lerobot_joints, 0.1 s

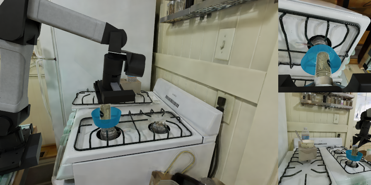R joints -19 104 88 -81 -16 72, 307 -11 159, -3 31 -95, -100 2 4, 40. Camera 175 -539 367, 44 84 -31, 89 -45 4
{"j1.pos": -18.7, "j2.pos": 104.4, "j3.pos": 87.7, "j4.pos": -80.7, "j5.pos": -16.4, "j6.pos": 71.8, "grip.pos": 55}

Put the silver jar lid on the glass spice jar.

{"j1.pos": -20.2, "j2.pos": 105.5, "j3.pos": 87.2, "j4.pos": -80.7, "j5.pos": -19.7, "j6.pos": 68.2, "grip.pos": 0}
